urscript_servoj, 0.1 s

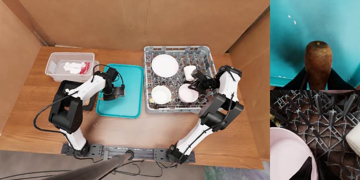R joints -31 127 110 -82 -36 -86, 398 -368 131, 19 56 -81, 82 -55 -18, 7. L joints -19 110 76 -58 1 59, 322 134 64, -5 -1 -100, -98 -18 5, 27. Camera 35 -36 872, 40 2 -92, 6 -100 1
servoj([-0.5350, 2.2251, 1.9175, -1.4316, -0.6325, -1.5084]) # right
rq_move(236) # right
servoj([-0.3393, 1.9266, 1.3322, -1.0077, 0.0183, 1.0361]) # left
rq_move(182) # left

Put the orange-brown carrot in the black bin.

servoj([-0.5341, 2.2276, 1.9129, -1.4301, -0.6328, -1.5099]) # right
rq_move(255) # right
servoj([-0.3406, 1.9013, 1.3525, -1.0173, 0.0185, 1.0367]) # left
rq_move(231) # left
